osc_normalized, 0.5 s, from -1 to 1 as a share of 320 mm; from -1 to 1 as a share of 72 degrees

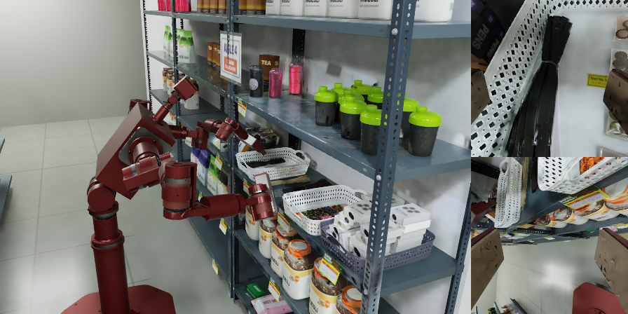R 611 -402 149, 43 75 -50, 6 -58 -81, 60. L 775 226 112, 63 41 -66, 39 -90 -19, 74. Base. Head -10 51. Camera 118 -1707 814, 25 91 -34, 96 -27 0

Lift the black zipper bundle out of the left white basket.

[0.000, 0.000, 0.000, 0.000, 0.000, 0.000, -0.62, 0.017, 0.032, -0.051, -0.026, 0.046, -0.015, -0.54, 0.000, 0.000, 0.000, 0.000, 0.000]
